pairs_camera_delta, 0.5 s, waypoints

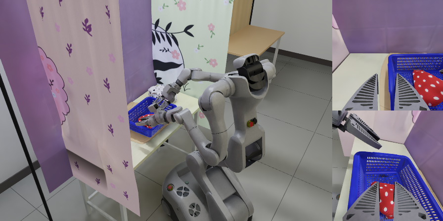R -78 0 2017, -67 74 7, -67 -63 39, 39. L -168 73 1879, -72 15 68, 55 -48 69, 47. Base. Camera 1282, 0 -83 -56

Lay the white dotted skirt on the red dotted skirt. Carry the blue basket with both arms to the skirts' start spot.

R: position x=+17 y=-49 z=+13 rotation rx=+1.9 ry=+3.4 rz=+4.8 grip=+9 | L: position x=-2 y=+0 z=+5 rotation rx=-0.1 ry=+0.2 rz=-0.2 grip=+2 | base forward=+0 left=+0 turn_left=+0.0
